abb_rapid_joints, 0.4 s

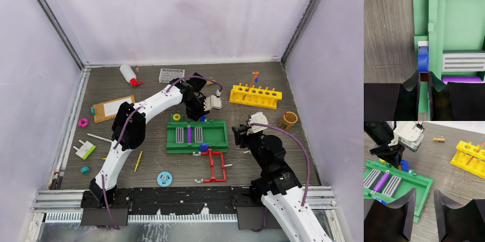R joints 20 14 20 -15 1 -1, 224 -223 201, 92 34 -18, 35 -94 1, 28. L joints -43 135 119 -54 20 44, 350 -77 69, 0 -47 -88, -100 2 0, 12. Camera -171 -29 950, 50 2 -87, -1 -100 -3
T_ROB_R: MoveAbsJ [20.1,14.4,19.8,-14.9,0.7,-0.6], vmax, fine, tool0;
T_ROB_R: g_MoveTo 28.1;
T_ROB_L: MoveAbsJ [-43.4,135.1,118.8,-53.8,19.7,43.7], vmax, fine, tool0;
T_ROB_L: g_MoveTo 12.0;

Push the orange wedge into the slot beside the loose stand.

T_ROB_R: g_MoveTo 28.4;
T_ROB_L: MoveAbsJ [-43.4,135.7,116.8,-52.7,19.5,43.8], vmax, fine, tool0;
T_ROB_L: g_MoveTo 8.7;
